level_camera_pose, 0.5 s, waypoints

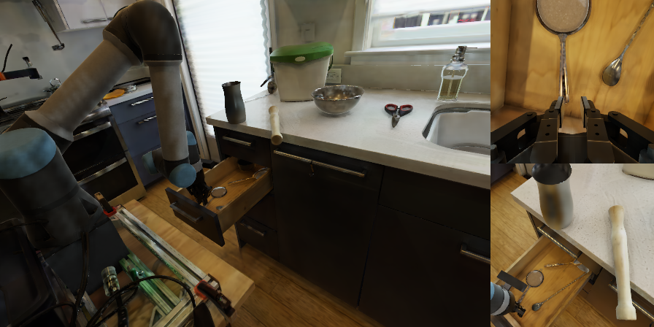R -267 615 788, 0 100 0, 87 0 -48, 22. Camera 367, -7 51 86, 99 14 0
R433654447500600500587500452022

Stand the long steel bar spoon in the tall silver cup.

R461659456533592522560498420022
